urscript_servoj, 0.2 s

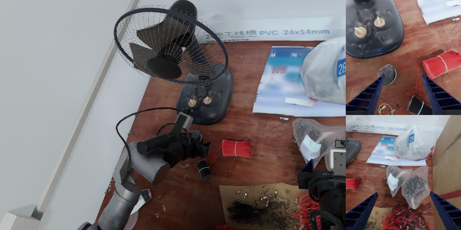R joints -10 -8 -6 -138 -15 87 -94, 435 -214 225, 79 14 -59, 18 -98 1, 103. L joints -18 22 -9 -105 18 71 82, 481 190 90, 63 -15 -76, -24 -97 0, 77. Camera 174 -180 984, 35 46 -82, 31 -88 -36
servoj([-0.1801, -0.1375, -0.0977, -2.4089, -0.2556, 1.5179, -1.6327]) # right
rq_move(0) # right
servoj([-0.3226, 0.3855, -0.1617, -1.8384, 0.3186, 1.2310, 1.4337]) # left
rq_move(66) # left

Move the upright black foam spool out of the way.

servoj([-0.3230, 0.4093, -0.1431, -1.8179, 0.3581, 1.2116, 1.4603]) # left
rq_move(67) # left
